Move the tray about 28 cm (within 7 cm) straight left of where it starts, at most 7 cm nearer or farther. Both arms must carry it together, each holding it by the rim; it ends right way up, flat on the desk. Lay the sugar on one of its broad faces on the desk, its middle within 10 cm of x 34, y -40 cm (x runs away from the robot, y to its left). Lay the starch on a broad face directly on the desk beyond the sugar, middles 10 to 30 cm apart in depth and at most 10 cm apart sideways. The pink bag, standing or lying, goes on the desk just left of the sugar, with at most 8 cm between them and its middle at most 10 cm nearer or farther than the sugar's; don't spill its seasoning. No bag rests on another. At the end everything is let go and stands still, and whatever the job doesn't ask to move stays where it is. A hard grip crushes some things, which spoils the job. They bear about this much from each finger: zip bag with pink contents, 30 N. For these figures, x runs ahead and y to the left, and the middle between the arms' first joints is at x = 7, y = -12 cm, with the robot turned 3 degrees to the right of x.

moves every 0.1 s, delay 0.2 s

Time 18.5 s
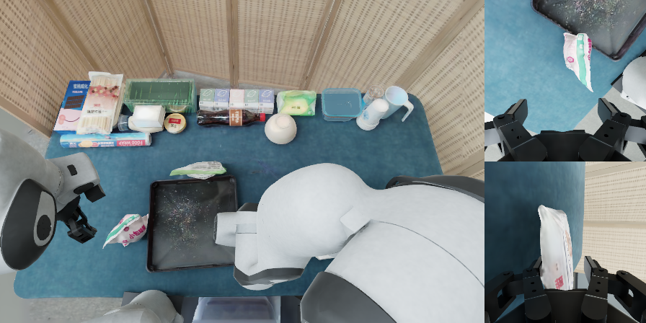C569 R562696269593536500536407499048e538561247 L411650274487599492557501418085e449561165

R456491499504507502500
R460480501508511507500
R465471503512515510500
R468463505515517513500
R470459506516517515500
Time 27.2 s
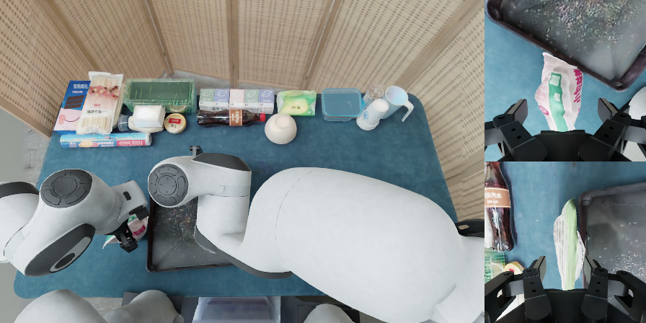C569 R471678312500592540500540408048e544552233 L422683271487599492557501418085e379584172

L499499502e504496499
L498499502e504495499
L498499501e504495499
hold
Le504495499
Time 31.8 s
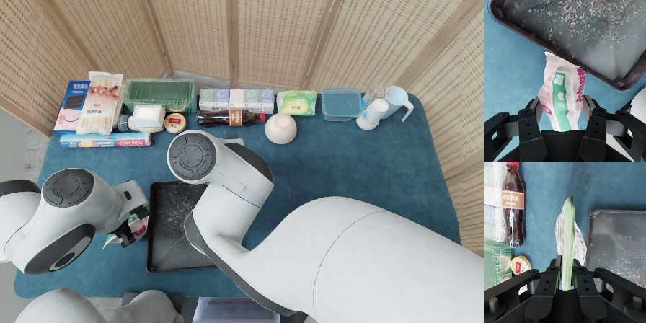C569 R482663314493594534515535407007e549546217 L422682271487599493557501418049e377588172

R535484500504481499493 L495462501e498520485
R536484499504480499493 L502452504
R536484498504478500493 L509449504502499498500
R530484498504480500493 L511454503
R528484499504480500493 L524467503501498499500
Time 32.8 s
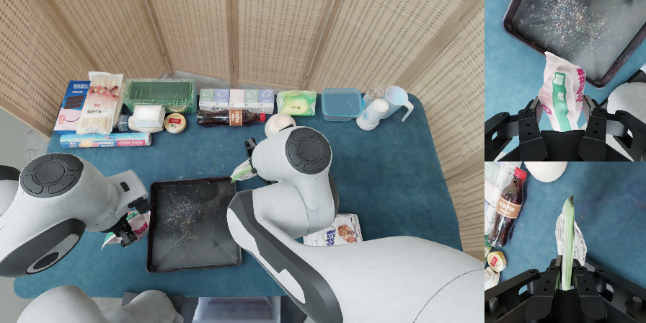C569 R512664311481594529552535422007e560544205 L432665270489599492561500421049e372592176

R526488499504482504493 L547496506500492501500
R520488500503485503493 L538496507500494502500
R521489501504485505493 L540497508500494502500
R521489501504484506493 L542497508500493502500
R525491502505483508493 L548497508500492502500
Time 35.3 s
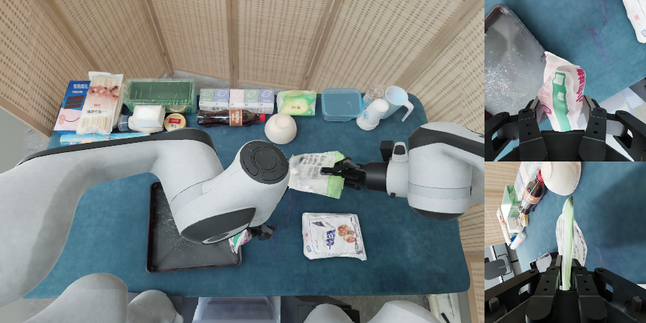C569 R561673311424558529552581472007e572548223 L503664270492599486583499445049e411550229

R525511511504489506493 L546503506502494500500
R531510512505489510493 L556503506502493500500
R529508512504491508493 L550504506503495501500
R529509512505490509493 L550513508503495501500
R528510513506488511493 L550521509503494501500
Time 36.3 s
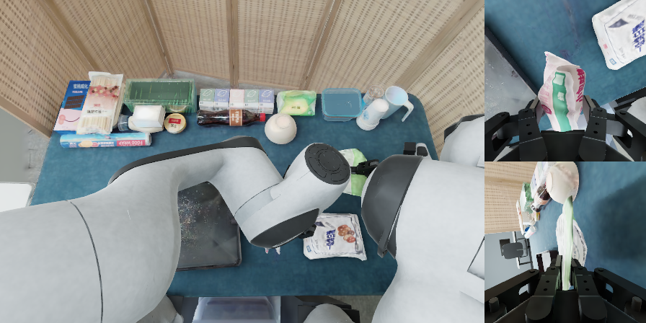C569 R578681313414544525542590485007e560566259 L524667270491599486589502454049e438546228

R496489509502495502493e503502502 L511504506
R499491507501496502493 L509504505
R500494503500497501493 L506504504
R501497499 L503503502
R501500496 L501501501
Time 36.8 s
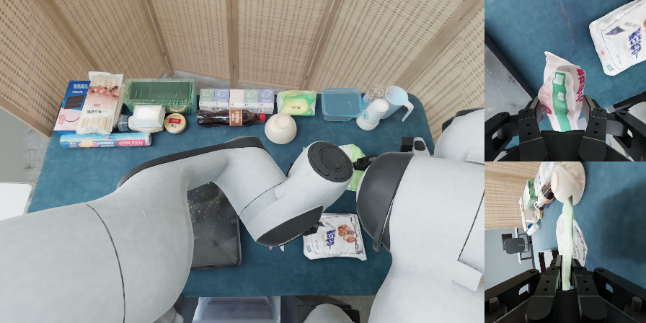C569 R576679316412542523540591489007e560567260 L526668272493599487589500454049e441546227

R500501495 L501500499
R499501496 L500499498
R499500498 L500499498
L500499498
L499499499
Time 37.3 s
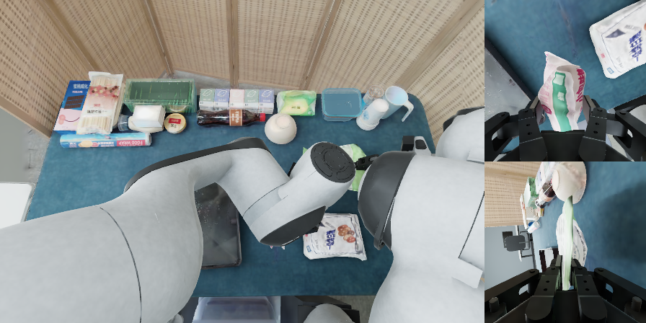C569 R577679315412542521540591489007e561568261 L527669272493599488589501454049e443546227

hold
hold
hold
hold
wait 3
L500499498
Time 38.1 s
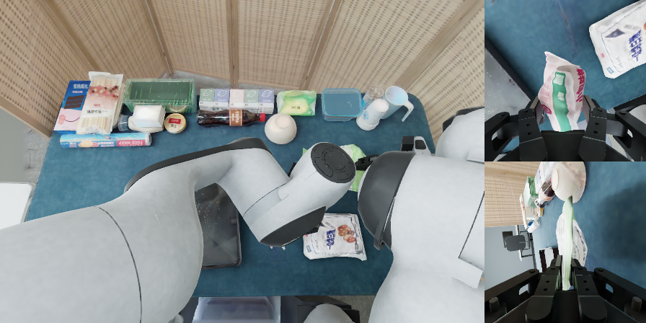C569 R577679315412542521540591488007e561567261 L527669273493599488589501454049e443546227

L500499498
L500499498
hold
hold
hold
L498501499
L498501499
L498501499
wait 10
L501514500500499501500
L502527500
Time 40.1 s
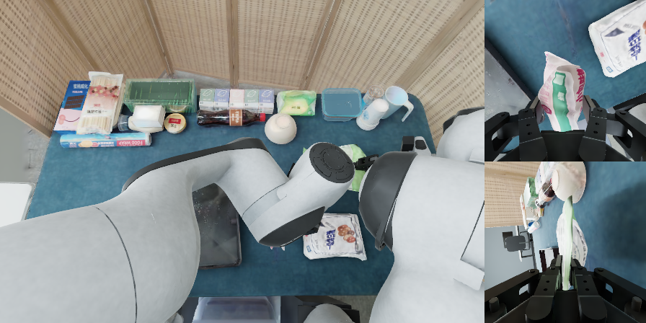C569 R577679315412542521540591488007e561567261 L526669272493599487589500454049e443546226

R507509501501499502493 L503538500500498501500
R513515501502498503493 L504543503
R517521501503498504493 L505541506
R517520502503498504493 L505531507
R517520502503497504493 L506520508503501501500
R515518504503497505493 L507511507503502500500
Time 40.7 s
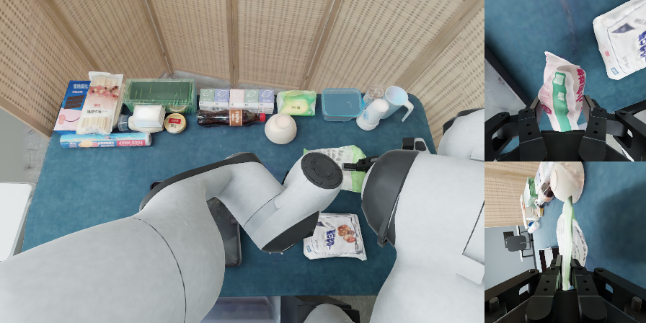C569 R579681314411541521539591489007e563569262 L526679270493599485590500457049e450546225

R513517505503497505493 L507506507
R513516506503497505493 L507504506
R512515505503498504493 L506504506
R512515505503498504493 L505504505
R511514505504498504493 L504503505
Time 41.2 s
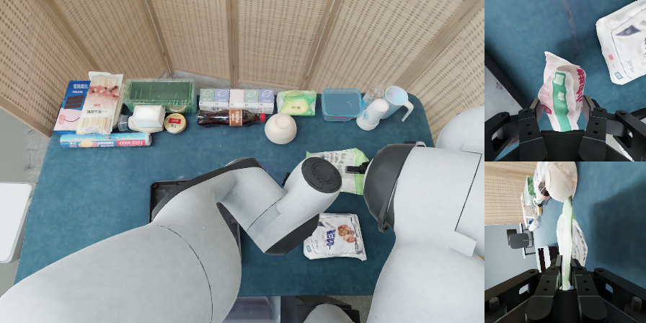C569 R582686314410538520537592490007e566574267 L526681271493599486590500457049e454547224

R511513505504498504493 L503502504
R509511505503499504493 L502500503
R507509505503499504493 L501500502
R505507505503499504493
R504506505503499504493
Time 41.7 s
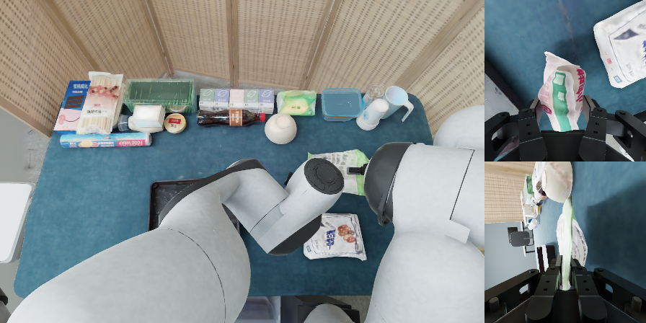C569 R584688314409537519536593491007e568578269 L528682272493599488590501456049e456547224

R504505505503500503493
R505505505503500503493
R505506504503500503493
R504505502
R502504501
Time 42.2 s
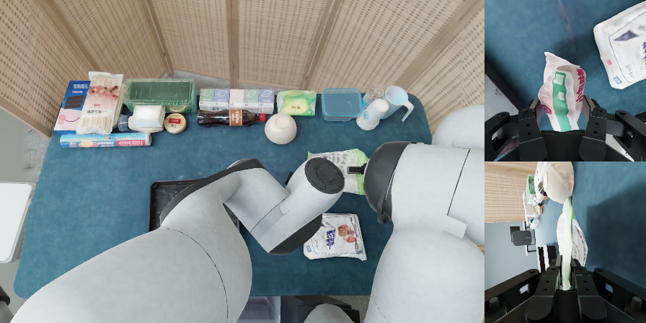C569 R585689315408535519534594493007e569580271 L528682272493599488590501456049e457548223

hold
R499499501
R498497501
R499497501
R499497500
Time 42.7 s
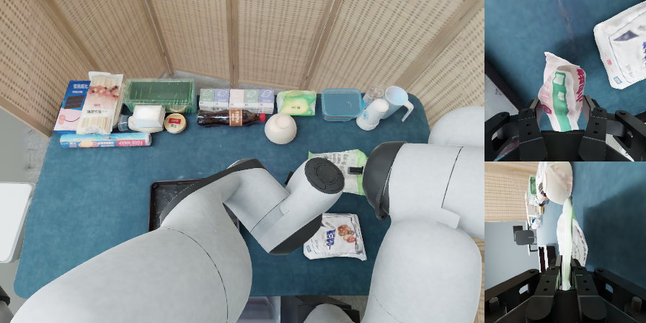C569 R585690316408533519533594494007e570583272 L528682272493599488590501456049e457548223

R498497500
R498497499
R498497499
R498497499
R498497499
R499498499
R499499498
R499500498
R499501498
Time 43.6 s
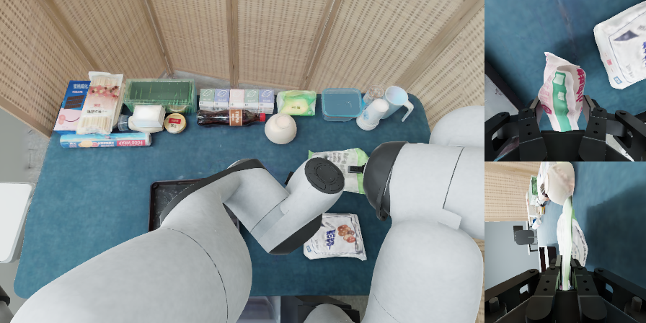C569 R585689316408533519533594495007e570582272 L528682272493599488590501456049e457548223

hold
hold
hold
hold
hold
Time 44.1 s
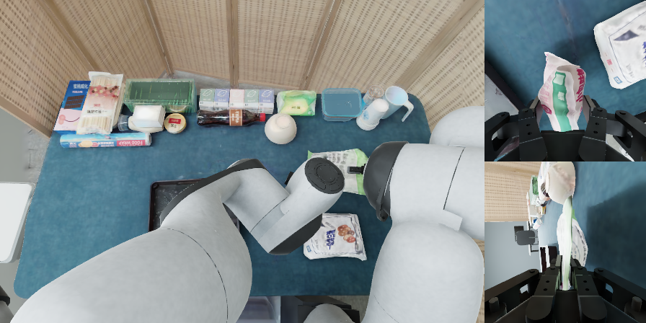C569 R585689315408533519533594494007e570582272 L528682272493599488590501456049e457548223

hold
hold
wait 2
R500500500500500500533 L499499499499499500523
R500500500500500500533 L500499500500499500523
R500500500500500500531 L500499500500499500521
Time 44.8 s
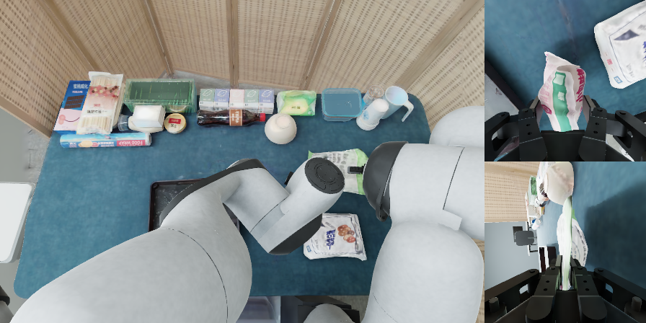C569 R585690316408534520533594494009e570582272 L527682272492599487590501456051e457548224

R500501499499500500521 L502499501500500499512
R500502499499500499512 L502499501
R500502498 L502499501
R500502499 L502499501
R500502499 L502499501
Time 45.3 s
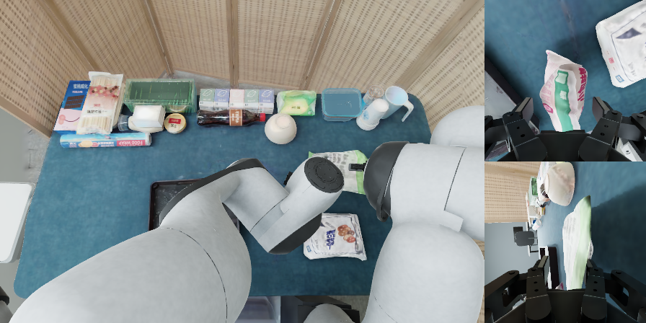C569 R585689316408533520533594494040e570581272 L527682272492599487590502456072e456547224

R500502499 L502499501
hold
hold
hold
hold
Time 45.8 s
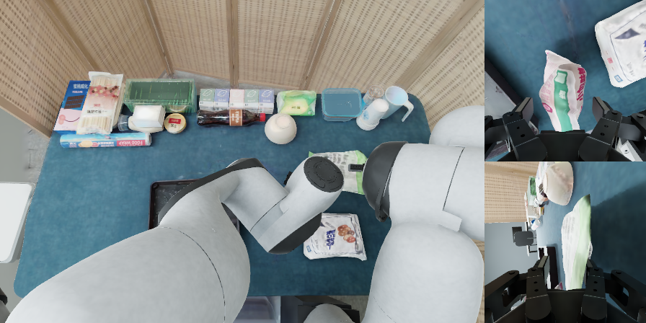C569 R585690316408535520534594493040e570582272 L527682272492599486590501456072e455547224

R508506498
R515512497
R525515495 L499486497
R533518493 L498472494
R532516494 L497468493
R536512494502498502500 L493458489
R539508494502497503500 L490453487
R534506495502496503500 L489459488
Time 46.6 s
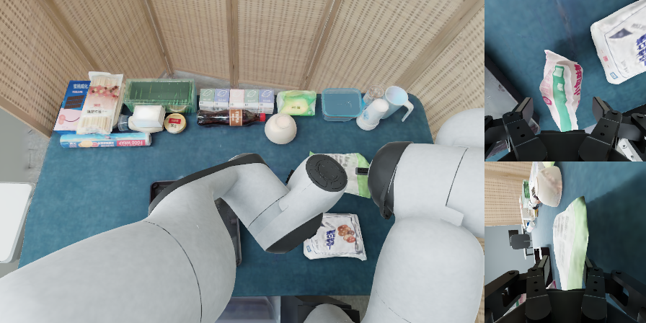C569 R594693313410537522536593491040e574584273 L528676271494599487589500455072e448546225

R528491496502495500500e521504497 L478469493500496501500
R521476497502495496500e508487490 L467480499500494502500
R514467498502495495500 L461489501500493502500
R499459501502495491500 L456497501500493502500
R486457501501496488500 L455500500500493502500
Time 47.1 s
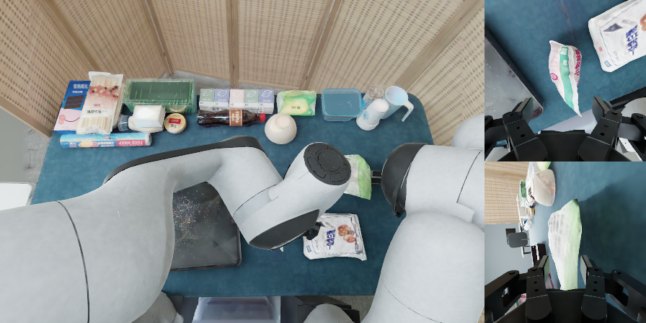C569 R604690311410540519539592492040e577584271 L522664270494599486590499457072e433546228

R473458501500496486500 L454502499500493502500e458505493
R459467499500497487500 L455502499500493502500e459506491
R450477497500498488500e462445450 L456502499500493502500
R447485494500499489500e469448444 L456502500500494502500
R458490493500500493500 L466502498501495502500
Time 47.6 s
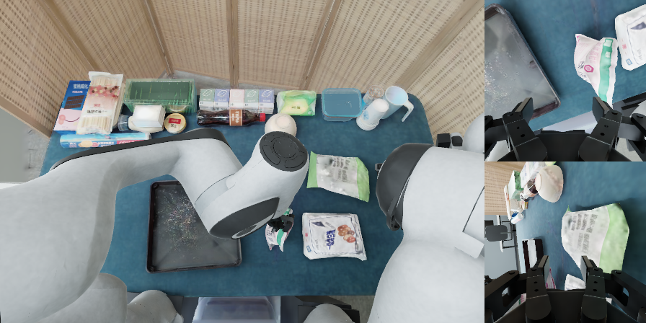C569 R595677312419557513557582495040e566568260 L507664273496599484594499465072e419547226

R459489492500500493500 L467502498501495502500
R460488493500500492500 L465502499501494502500
R456487494500499491500 L461502500501494502500
R462488496501499494500 L467502499500495502500
R459487497501499494500e526469433 L466502499500495502500e475508485
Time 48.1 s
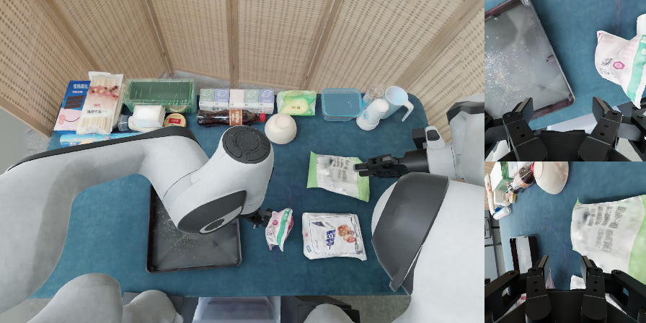C569 R580674310427567510567574495040e560555244 L495665275497599483595498470072e410550223

R459487496501500493500e552472422 L465503499500495502500e476508483
R455485497501500492500 L461504501500494503500
R462481499503500495500 L467503500501496502500
R460476500504500495500e565493431 L466503500500497502500
R461478500504500494500e555498441 L465503500500497502500
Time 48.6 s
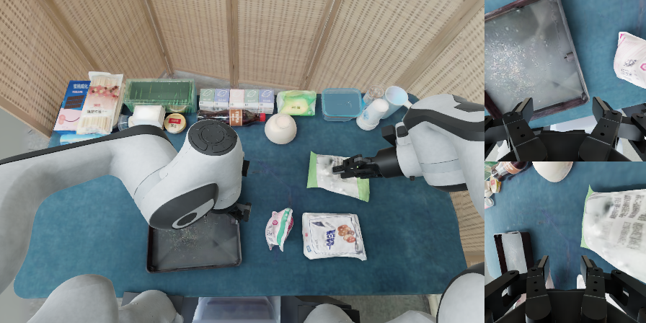C569 R566674309435576506576565495040e566548226 L486665277498598482597498477072e404551219

R455481499503500493500 L461503501500496502500
R461484499502500496500 L468503500500497502500
R462486499502500494500 L466504500500497501500
R464488499501500491500 L465505499500497501500
R461489499501500489500 L461507500499496501500
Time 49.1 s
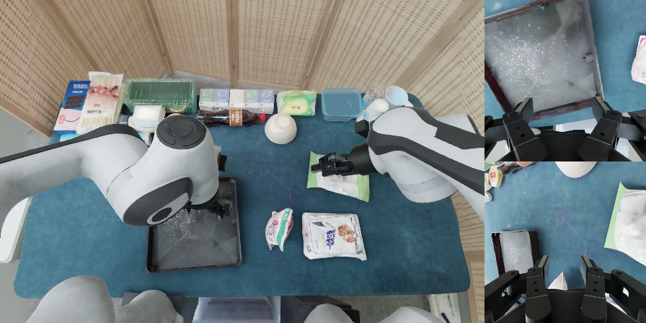C569 R552669308442581506581558498040e579547211 L475665279498598482598499482072e398554213

R470491500500500491500 L468506499499497501500
R471492499500500490500 L467507499499496501500
R472494499500500489500 L466509499499496502500
R467494498500500487500 L462510499499496502500
R474495499500500490500 L469509498499497502500
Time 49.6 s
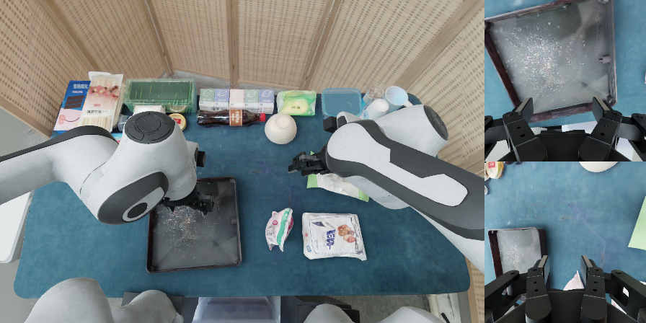C569 R536666307452588504588548500040e579546207 L465666281500598482599498488072e394556207

R473500497500500489500 L468511497499497501500e494506484
R473504497500500488500 L467513496499496502500
R468508495500500486500 L463516496499496502500
R475509498500500488500 L470514496499497502500
R475516496500500487500 L472517495500496501500
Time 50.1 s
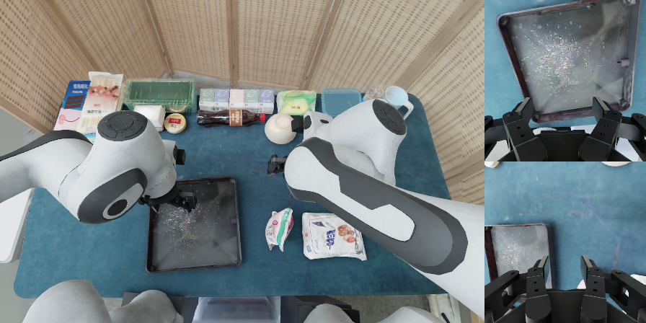C569 R520665304464593503593536503040e574545207 L452670281500598480600499494072e393557202

R476523495499500486500 L472520495500496501500
R472528493499500484500 L470524495500495501500
R477524496499500487500 L477520496500497501500
R478529494499500487500 L477523495500497501500
R480532494500500487500 L477527495500496501500
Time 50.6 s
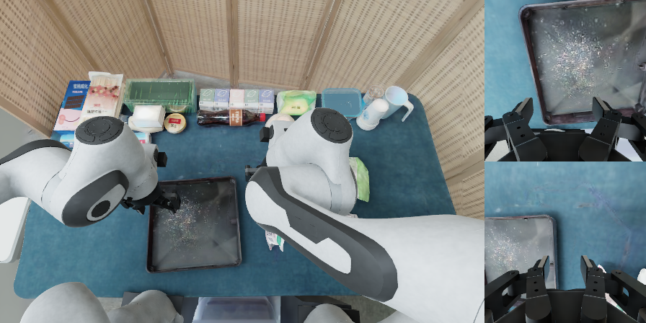C569 R511670299477597502597523505040e567545210 L444674281502598479600498500072e393558199

R480535494500499487500 L475530494500496502500
R483531496500500489500 L478528494500497502500
R484530497499500490500 L479526494500497503500
R487526499500500491500 L482523495500498503500
R488523502500500492500 L483521496500498503500
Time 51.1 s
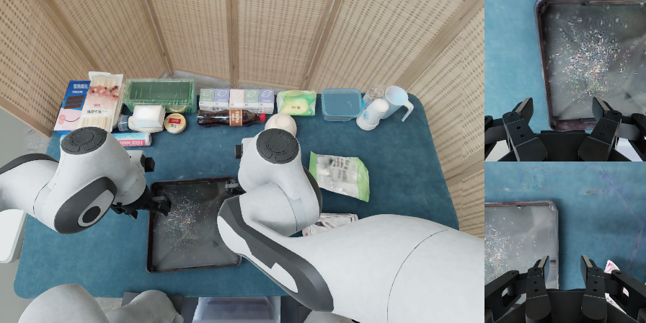C569 R503680293489599501599511507040e558545215 L437681279504598479600497505072e394558198

R489520503500500493500 L484520496500499503500
R490518504500501494500 L485518496500499503500
R491516505500501494500 L487516496
R492515506500501495500 L488514496e501498508
R492514506500501495500 L489514496499500503500e500499508
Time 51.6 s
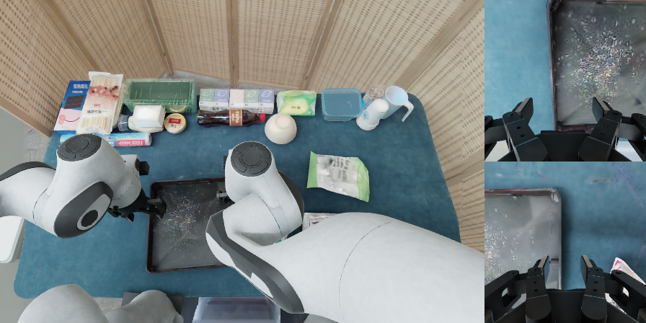C569 R500685290496600500600504508040e552546218 L433686279504598479600497508072e395557199

R493513506500501496500 L490513496
R493513506500501496500 L492513496500499502500
R494511507500501496500 L494511498
R495509508501501497500 L496509498
R496507508 L497508498
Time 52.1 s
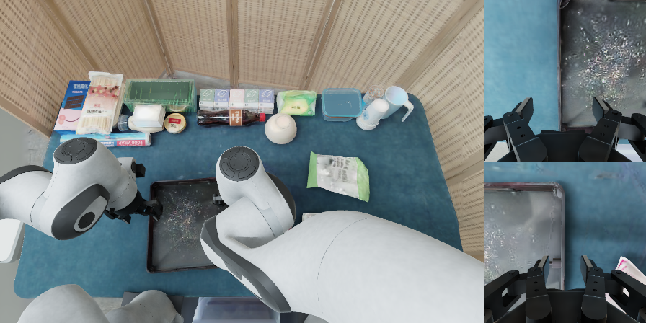C569 R498688289499600500600501508040e549547220 L431688278505598479600497509072e395557200

R497506508 L497508498
R498506508 L497508498499501503500
R498506508 L497508498499501503500
R498506508 L497507498
R499505506 L498504499
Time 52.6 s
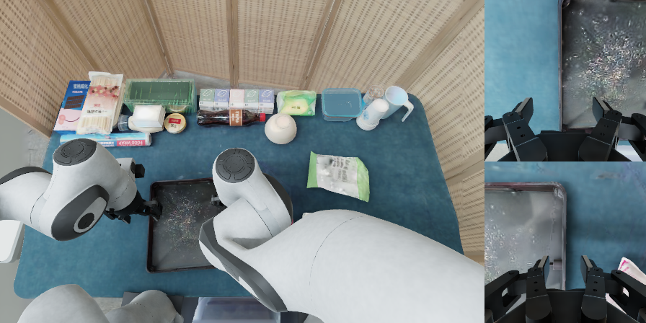C569 R497689289500600500600500508040e548547221 L430689278504598479600498509072e395557200

R500503504 L499502500
R501501502
R502499501
R502498500
R502497500
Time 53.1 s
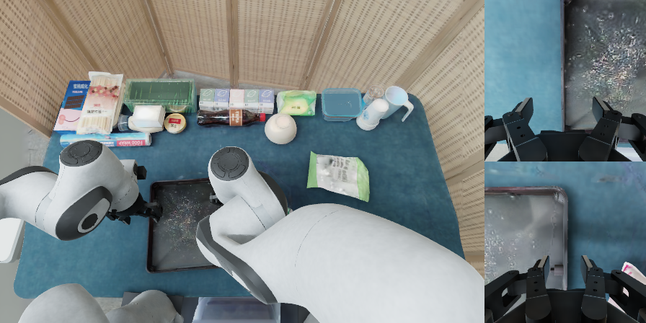C569 R497691291502600501600498508040e545548223 L430690277502598478600500508072e396556202

R501497499
R500498499
R500498498
R500498498
R500498499
R501498499
R501498499
R501499498
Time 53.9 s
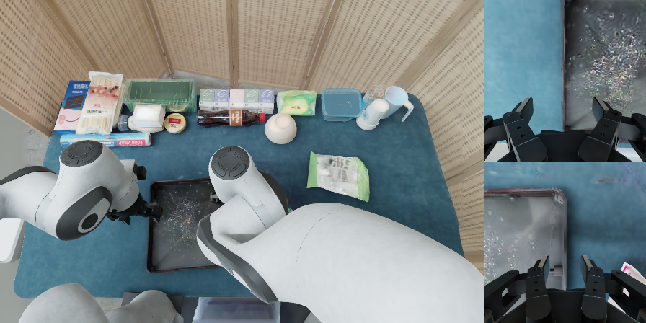C569 R497690291501600501600499507040e546548223 L430690277502598478600500509072e396556203

R502500498
R502500498
R502500498
R502500498
R501500498
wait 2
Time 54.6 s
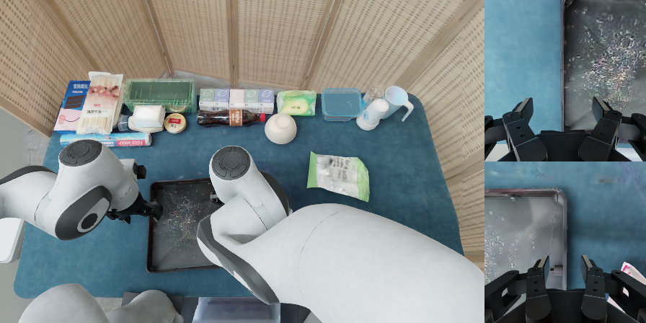C569 R497690291501600501600499507040e546548222 L430690278502598479600500509072e396556202

hold
hold
R500512500 L500512498500500500468
R501522499 L500522498500500500468
R500529499 L500529498500500500471
R499527501 L500525497500501502480
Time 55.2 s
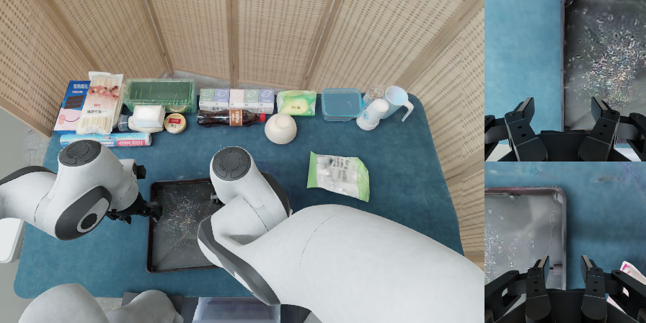C569 R498691290501600501600499507040e545548223 L430691278504598479600498510060e396556204

R497527502 L498524497499502503490
R495525503 L497521499500502503500
R494523503 L497521499500502503500
R494521503 L497519499500502503500
R494520503 L496517499500502502500e519492527
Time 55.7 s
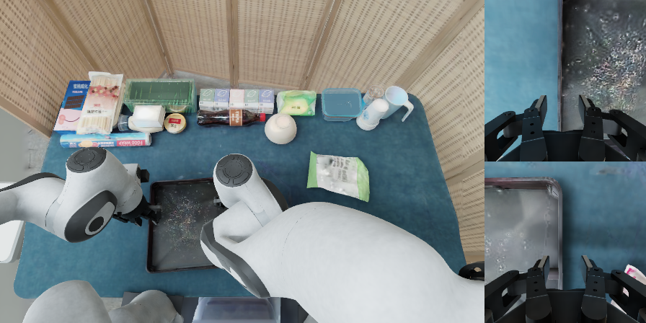C569 R499698289502600500600498508040e542550226 L431698278505598479599498510040e399554213

R494519503 L496515499e518493525
R495518504 L496514499
R495518504 L496513500
R495515505 L496510501501502502500
R495512505 L496506502501503502500
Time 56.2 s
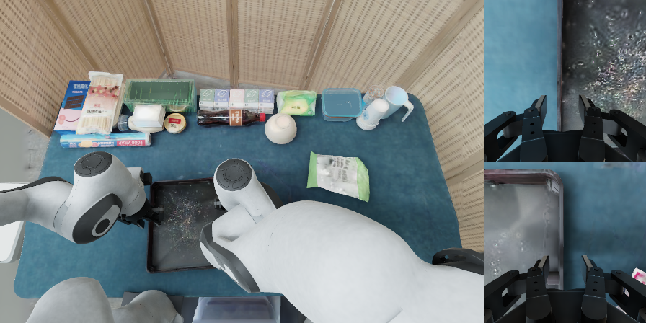C569 R499702289502600500600498508040e538551228 L431703277505598478599498511040e402552219

R495510506 L495504502501502502500
R494508506 L495502502501502502500
R494508506 L496502502
R495507505 L496502502
R496506504 L497502501
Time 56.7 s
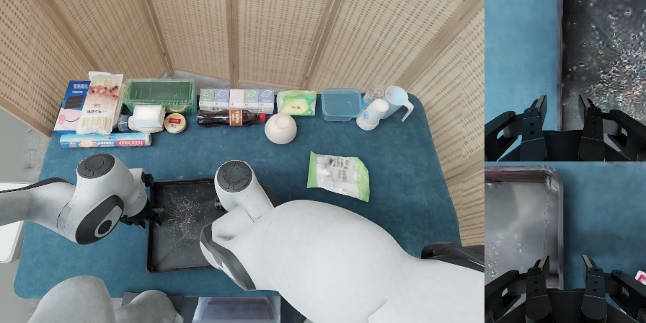C569 R498704289501600501600499508040e537552229 L431704277504598479600498510040e404552222

R498504503 L498501500
R499501502 Le502500502
hold
R500498500
R500498499 L502500499
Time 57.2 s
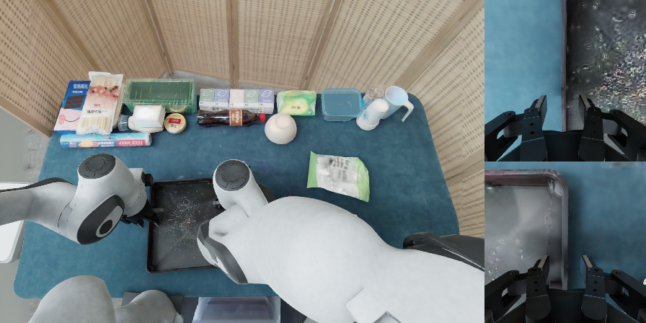C569 R497706290501600501600499508040e535554231 L430705277501598479600500508040e406551223

R501498498
R501498498
R501498498
R501498498
R501498498
R501498498
R501498498
R501498498
R501498498
R501499498
R501499498
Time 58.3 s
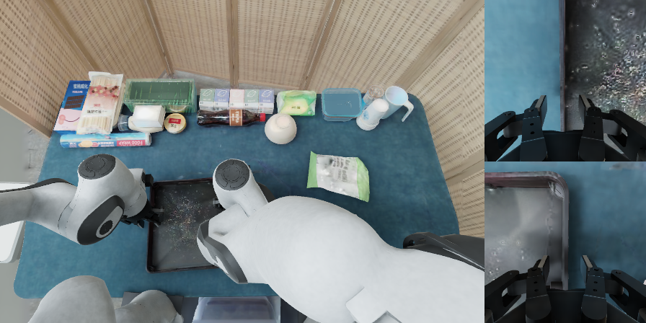C569 R497705291501600501600499507040e535554231 L430705277502598479600499508040e405551223

hold
hold
hold
hold
hold
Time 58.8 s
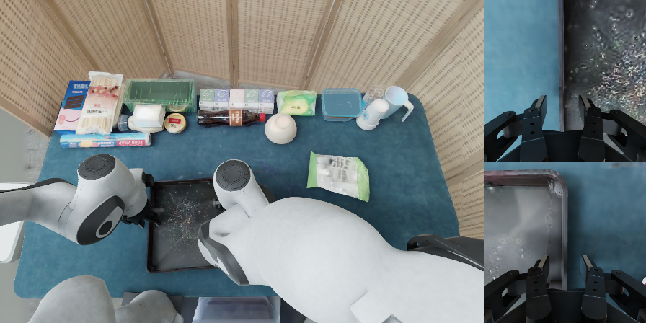C569 R497705290501600501600499507040e535553230 L430705277503598479600499508040e405551223

R500500500499501499460 L499500500499500500460
R500500500499501499460 L499500500499500500460
R500500500499501499464 L499500500499500500463
R499500501500500500474 L500499501500500500473
R499500502500500500484 L500499501500501500482
